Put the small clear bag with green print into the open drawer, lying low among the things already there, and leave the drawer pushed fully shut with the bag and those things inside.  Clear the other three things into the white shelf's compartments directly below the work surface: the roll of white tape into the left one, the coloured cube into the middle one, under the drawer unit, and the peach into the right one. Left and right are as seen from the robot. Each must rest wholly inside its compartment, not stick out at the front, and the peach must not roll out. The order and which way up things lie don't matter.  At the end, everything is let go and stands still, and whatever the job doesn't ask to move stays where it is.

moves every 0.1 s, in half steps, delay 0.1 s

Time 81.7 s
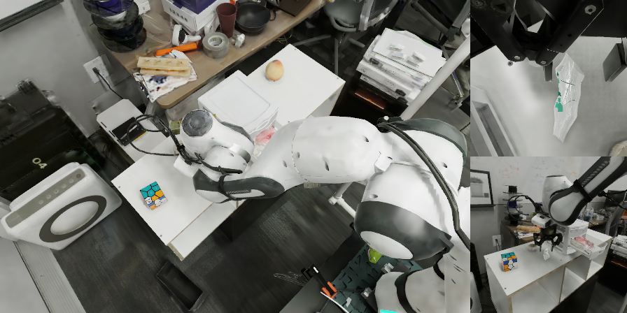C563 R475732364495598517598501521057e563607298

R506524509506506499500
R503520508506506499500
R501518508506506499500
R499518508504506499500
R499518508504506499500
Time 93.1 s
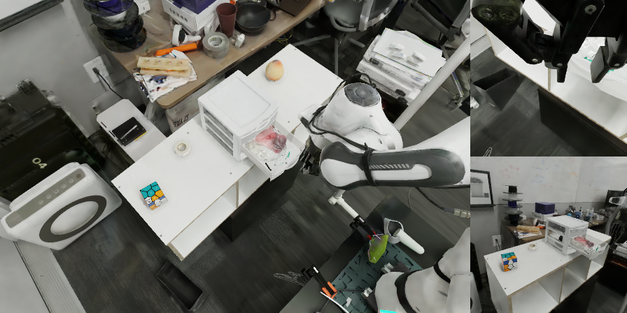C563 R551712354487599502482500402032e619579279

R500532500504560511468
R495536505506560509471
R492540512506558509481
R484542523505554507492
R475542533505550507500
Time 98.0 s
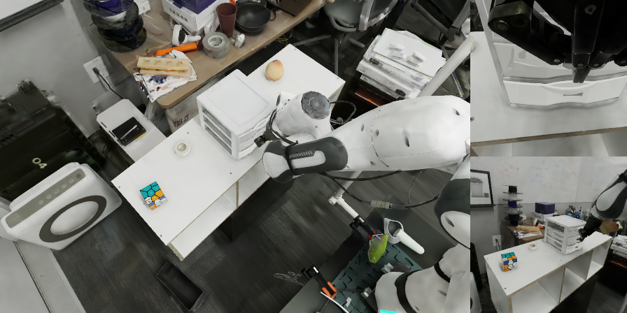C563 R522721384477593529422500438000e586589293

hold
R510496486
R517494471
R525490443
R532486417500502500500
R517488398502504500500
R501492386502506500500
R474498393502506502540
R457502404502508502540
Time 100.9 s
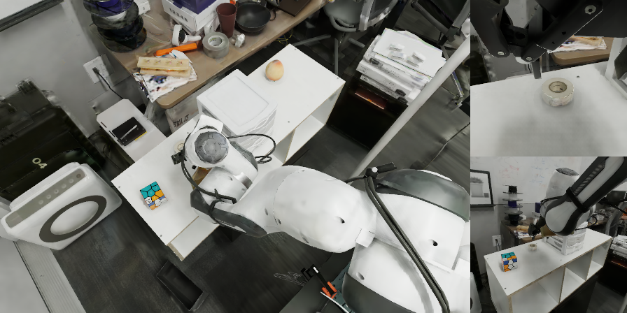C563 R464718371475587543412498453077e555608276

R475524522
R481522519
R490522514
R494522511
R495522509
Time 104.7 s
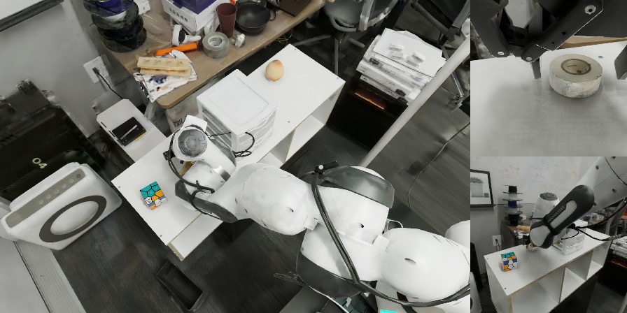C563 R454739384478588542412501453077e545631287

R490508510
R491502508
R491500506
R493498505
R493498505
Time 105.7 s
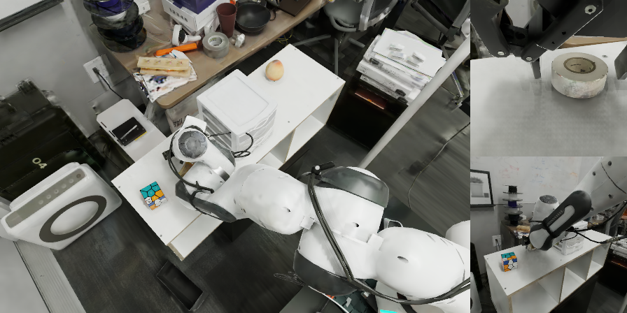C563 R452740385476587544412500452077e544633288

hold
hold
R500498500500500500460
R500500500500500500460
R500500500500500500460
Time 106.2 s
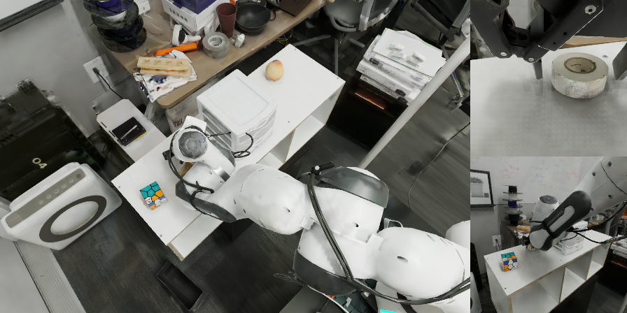C563 R452740385476587544412500452069e544633288

R500500500500500500460
R502500500500500500460
R502500500500500500460
R502500500500500500460
hold
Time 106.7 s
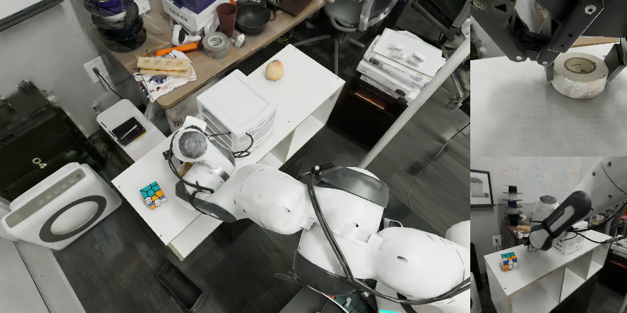C563 R452740385476587544412500452055e544633288

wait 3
R505484491
R509468484
R520452464
R533438444498496498490
R549442421497492496490
R563454406495490495490
R574468398493488495490
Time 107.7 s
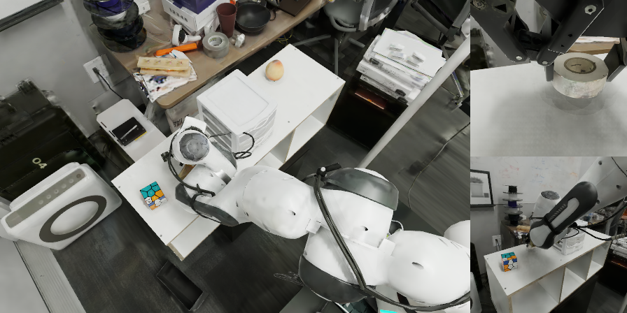C563 R452734380474586544414500449055e546627285

R580480397493486493490
R581486395493486495490
R579488393493484495490
R577486391493484495490
R574486390491484495490
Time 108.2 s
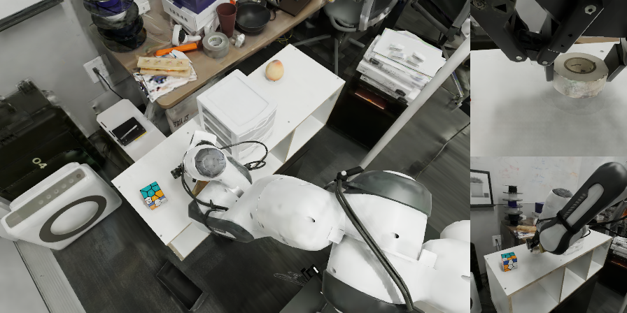C563 R461733365472587540419501441055e551615278

R573484392491484495490
R571484392491484495490
R571482394493484497490
R571484394493484497490
R571484394493484497490
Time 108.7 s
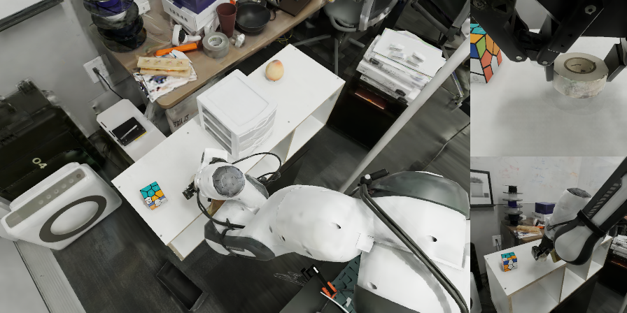C563 R470732349470589535425501433055e557605274

R571486394493482495490
R570488397493482495490
R570490397493482497490
R567506403493484497490
R563522408493486497490
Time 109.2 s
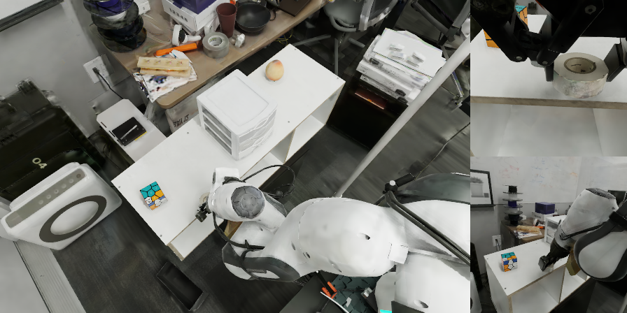C563 R479733332469590530433501426055e564599270

R553546428495488497490
R540564447496492499490
R526578473
R515590495
R506598509
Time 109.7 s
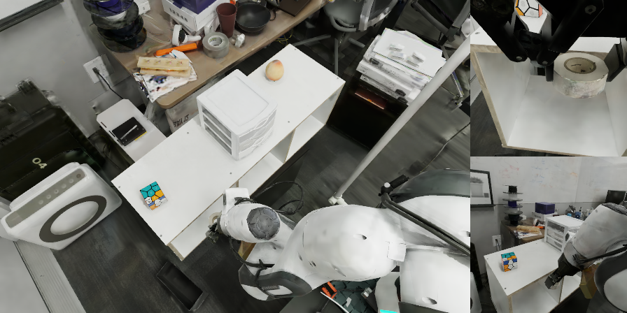C563 R485742320467591525438500421055e563599272

R496604513
R488606512502500502490
R482606511
R481608509
R481608509
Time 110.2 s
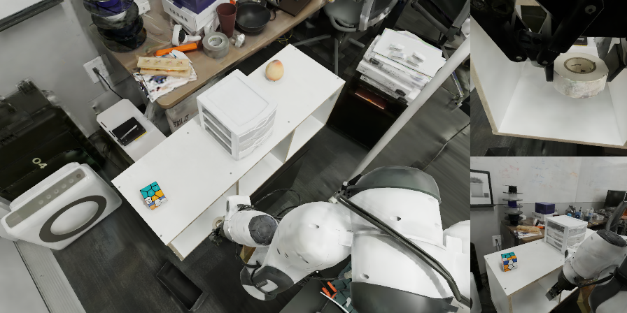C563 R487759322468591526438500422055e554611278

R479608510
R479606510
R479606510
R479606510501500504490
R477606510
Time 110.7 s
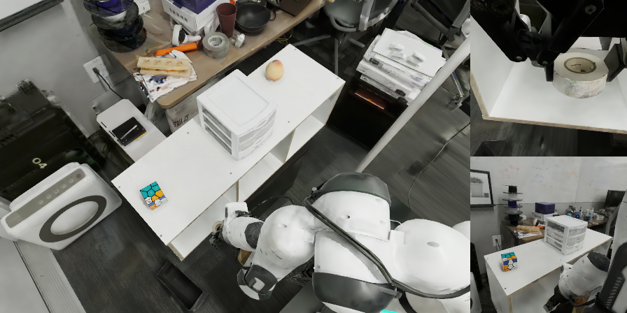C563 R485777323468591527437501422055e545627282

R476608512
R470606515501500504490
R465604520503500506490
R454596528503500508490
R447592535504500510490
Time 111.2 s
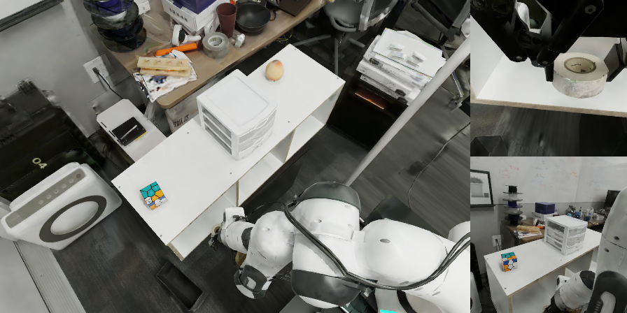C563 R483794325467590528437501422055e540644285

R438578543506500511490
R432566550506500511490
R430554551508498511490
R433544550508498509490
R446536540507498507490
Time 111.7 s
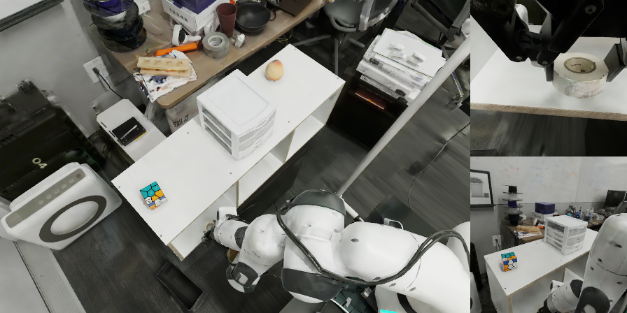C563 R473805332462587531436500423055e539660287

R457534532505498503490
R466534526
R471532521
R477528520502498500490
R482524515
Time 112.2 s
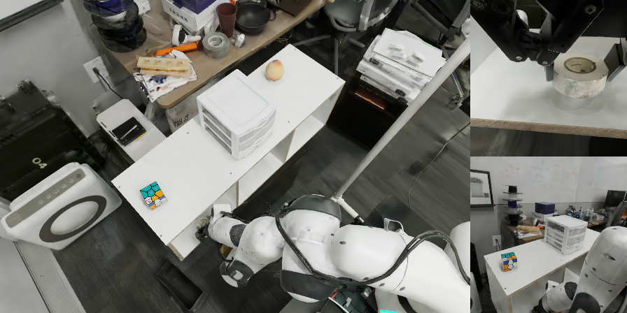C563 R467809337459585533437499423054e540669288

R486526513
R490526510
R490528510
R491526510
R493522507
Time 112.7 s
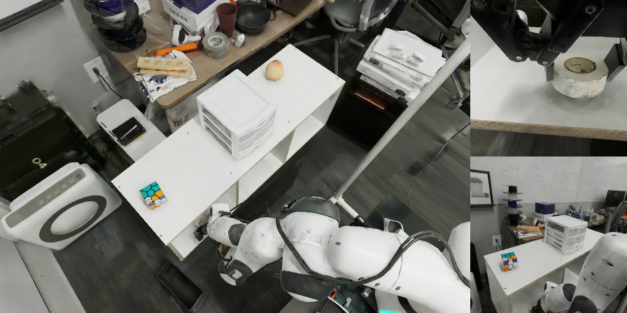C563 R465812339458584533437499423054e541673288

R495516505
R495512505
R496510503
R496510503499498496534
R498508502501498496534
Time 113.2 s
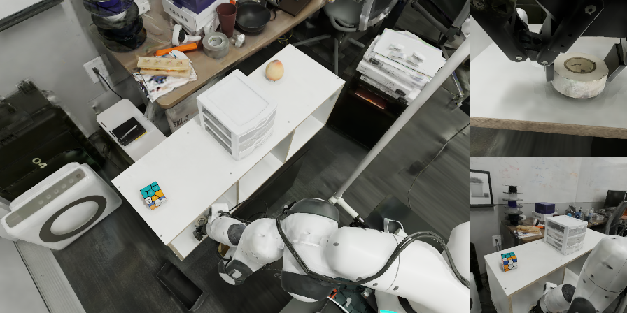C563 R464814339458584533437499422054e541675288

R498506500502500498534
R500504498502500498526
R499502496500500500516
R499500494500500500506
hold
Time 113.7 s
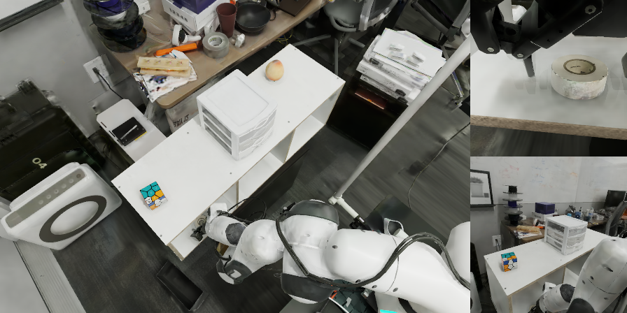C563 R464815340459585533437500422088e541676288

hold
hold
hold
hold
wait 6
R516496489498500498500
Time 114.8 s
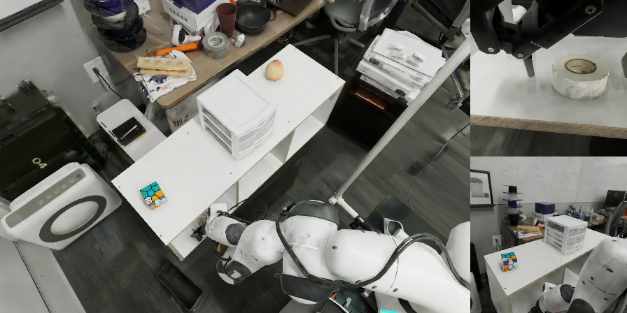C563 R464815339459585533437500422088e541676287

R530492477497500496500
R552488459495500493500
R569480441492500491500
R577468430490500490500
R582458425490498490500
R576436422490496490500
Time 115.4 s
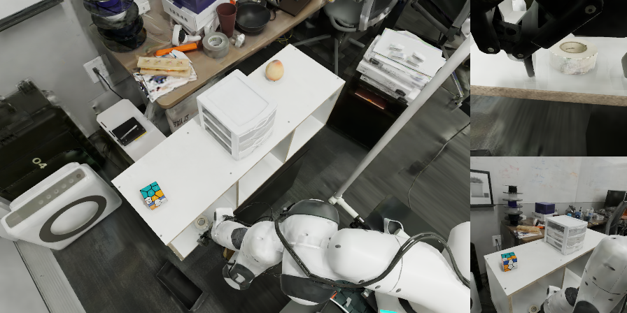C563 R472816334462587531436501423088e540671287

R570418421490494490500
R548384425492488491500
R528354428495484493500
R511330433497480494500
R509364448497484494500
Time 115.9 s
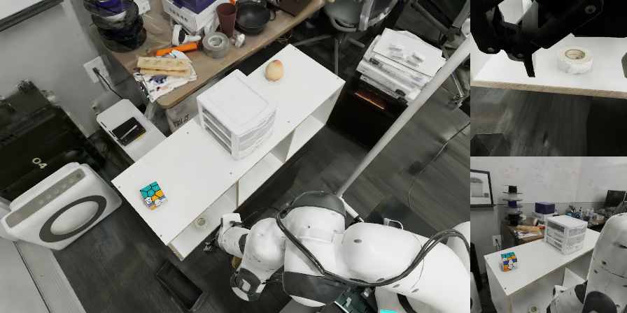C563 R479803323465589528438500421088e539655286

R507360448497484494500
R507360446497482494500
R502348443497480494500
R498334440497480494500
R497326438497478494500
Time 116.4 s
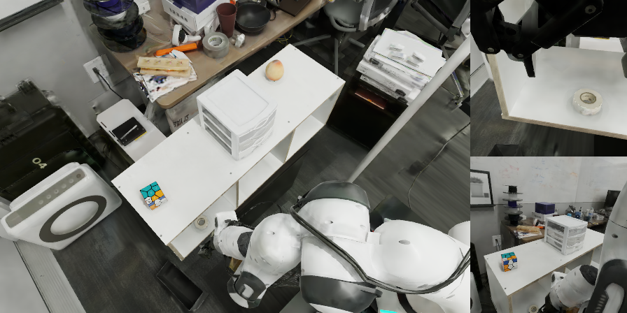C563 R475779317462589525445500417088e543632282

R506368450497482494500
R510368454499482494500
R511368460499482494500
R505352457501480494500
R498338452501480496500
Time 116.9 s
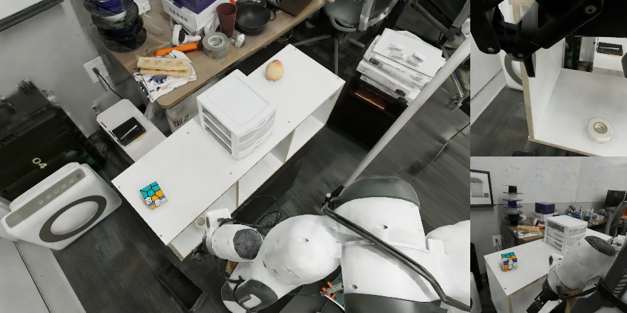C563 R471755309460589521451499413088e553612274

R485330460499486496500
R478332467500492498500
R468358493500502500500
R462388513500512500500
R453426534500522500500
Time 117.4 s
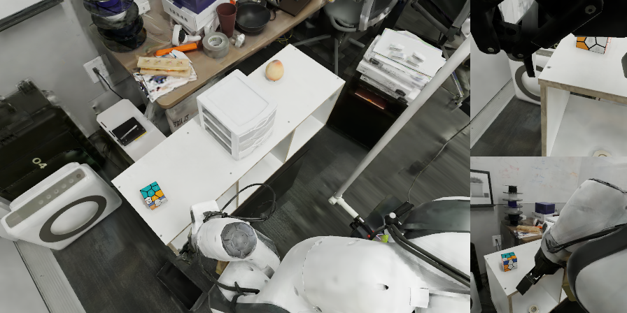C563 R464726306460589521454500411088e566597261

R442450551502528502500
R434472562504532501500
R427486571508534501500
R426498576510536500500
R427504571510532498500e433574467
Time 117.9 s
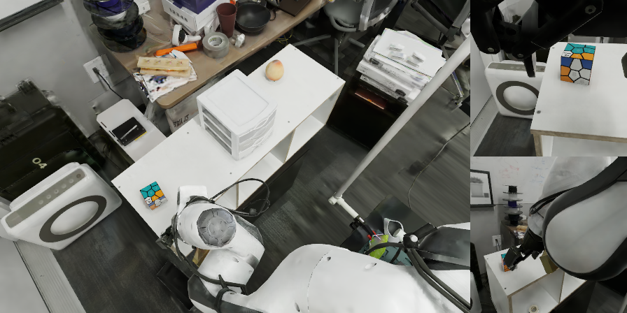C563 R456715314462589527436497423088e566599253

R437508559510526498500e441568476
R446508552508522499500
R457506546508518497500
R465506543508514497500
R470504538507512495500
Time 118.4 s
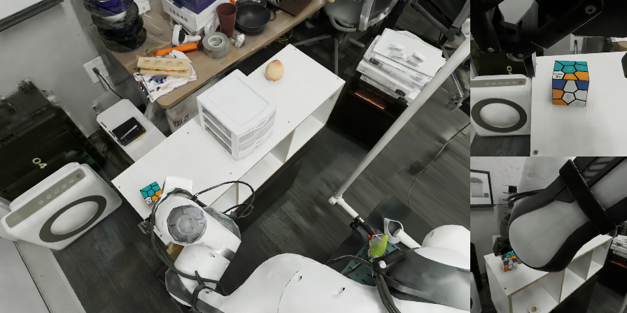C563 R447714323466587535424497435088e558608248

R474506535507508495500
R480508528505506495500
R484508527505504495500
R484508527505504495500
R485508529505506495500
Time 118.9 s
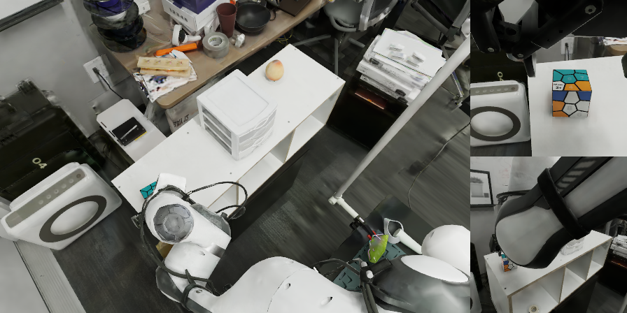C563 R443714326468587539420497440088e555612247

R485508529503506495500
R488510524503502495500
R492510522503500493500
R495510519503500493500
R497510517503498493500
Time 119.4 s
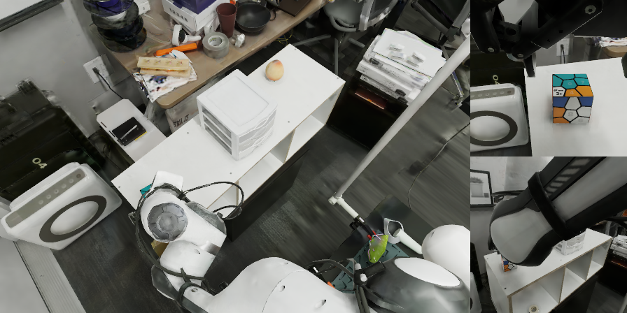C563 R442714328470587540418497443088e554614247

R496510515503498495500
R498510514503498495500
R498510514
R497508509
R496506501
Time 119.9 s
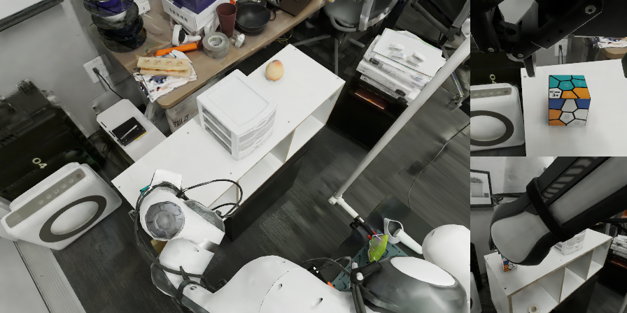C563 R442714330471586541418500443088e553615247

R497502496
R497500494
R499500494
hold
hold
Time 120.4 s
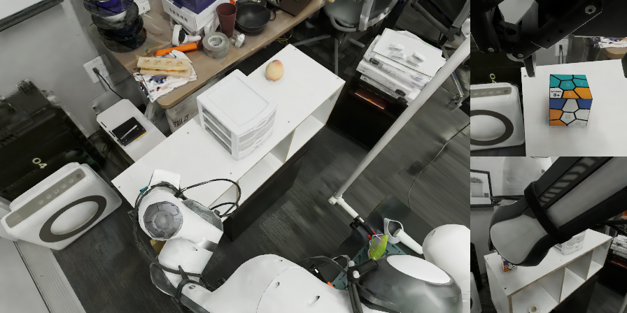C563 R441715330471586541418500443088e552616248

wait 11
R499510504
R494522511
R487542520
R477556530500502500500
R468566538
R462568541
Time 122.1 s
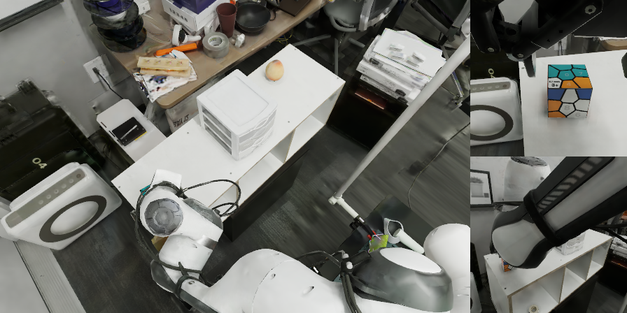C563 R441720331473588539417499444088e550617251

R464562537506500501500
R465556532507500503500
R466548526507500505500
R467542522505500505500
R471536519505500505500
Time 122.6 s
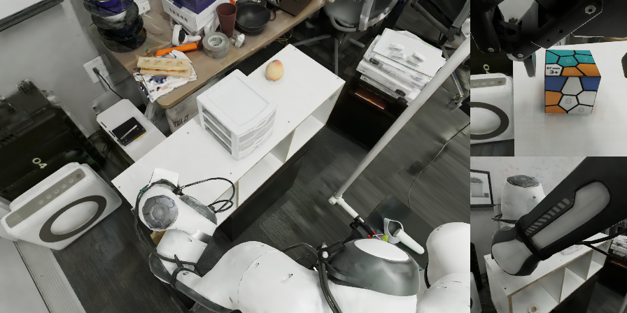C563 R438729336474588540417501444088e546624255

R473532519505502505500
R475530519505502505500
R476530516503502506500
R476532516
R478530516
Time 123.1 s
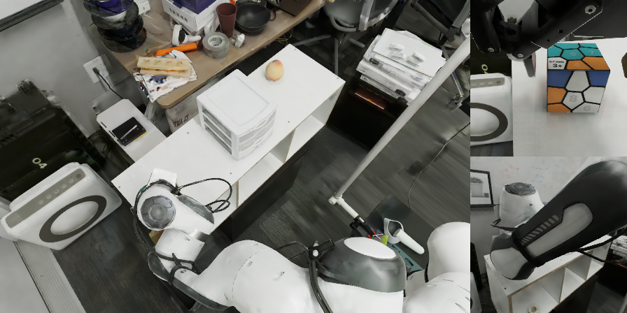C563 R437732337474588540417501444088e544628256

R480524514
R484520511
R485516507
R485516507
R487514506
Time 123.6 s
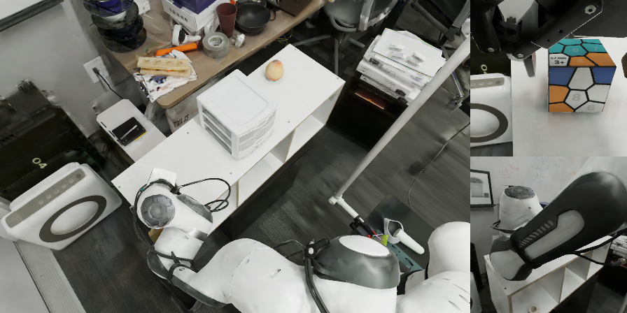C563 R435734338473588540416500445088e543630257

R491512506
R495506507
R499498506
R501492504
R503490504
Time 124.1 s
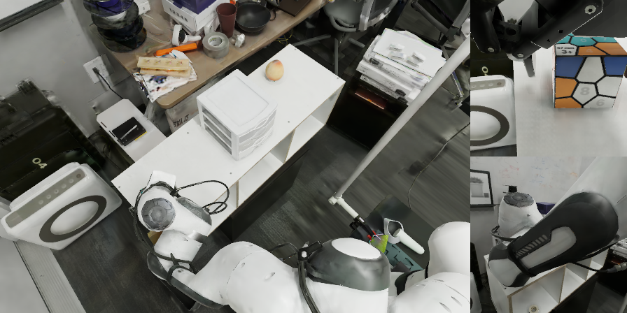C563 R434736339472587541416499445088e542633257

R504492501
R506496497
R505498495
R505500495
R505500495
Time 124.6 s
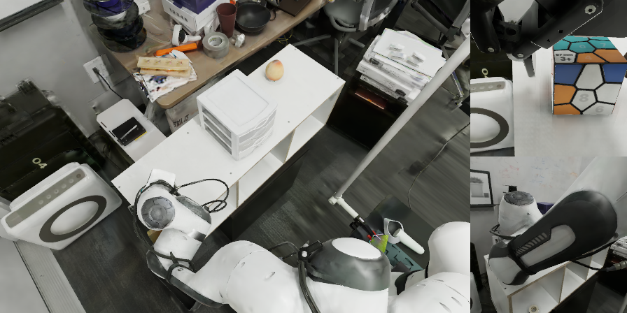C563 R433735340472586542417500445088e542633257

R505500495
R505500495
R505500495
R505500495
R505500495
R506500497
R506500497
R506498499
R506498499
R504496499
hold
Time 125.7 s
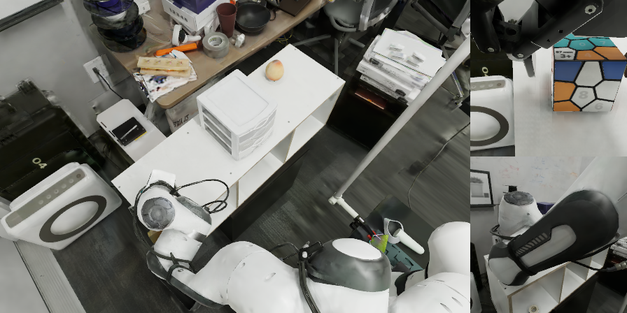C563 R434736339472587541417500445088e542633257

hold
hold
hold
hold
hold
R500502502502500500460
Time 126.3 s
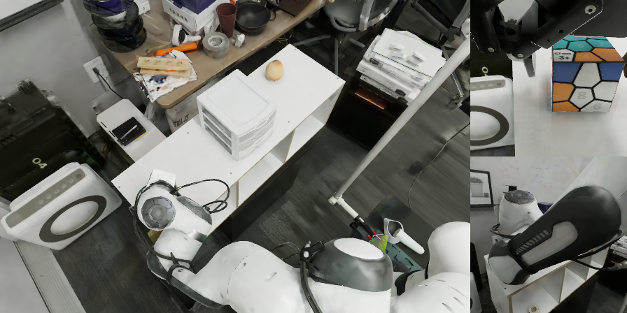C563 R434735339472587541417500445088e542632257

R498502500502500500460
R498502500502500500460
R498502502502500500460
R498502502502500500460
R498504502500500500460
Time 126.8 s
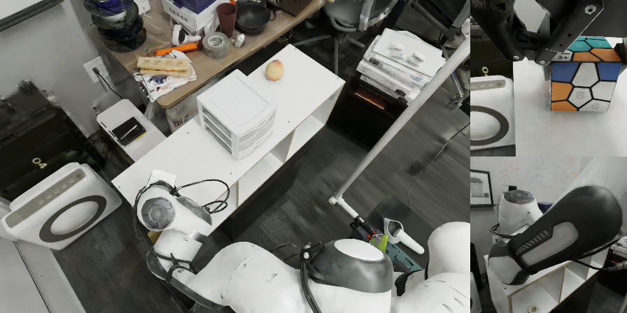C563 R434735339472587541417500445058e542632257

R498502502500500500460
R499502504500500500460
R498502502
R499502504
R499502504
R498502502
R503486495
R508470488
R524454472500496500490
R539438453500492498490
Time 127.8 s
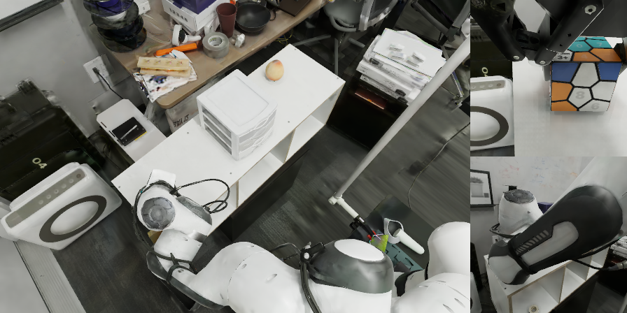C563 R434734339472587542417500445058e543631256

R559444431495484497490
R574452420493478497490
R583466417493474497490
R589476416492472499490
R588484412492472499490
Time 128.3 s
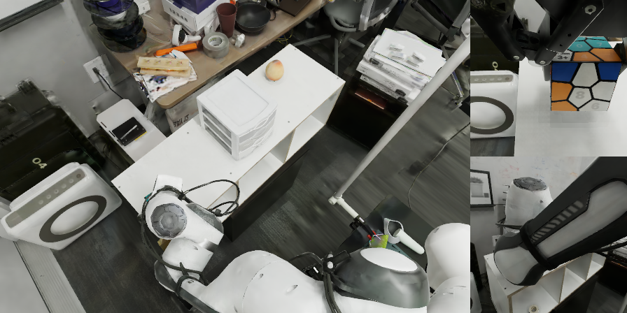C563 R443728330471588539422502437058e548620251

R588484410492472499490
R586480410492470499490
R584478410492470499490
R585478414492470499490
R585478418492470499490
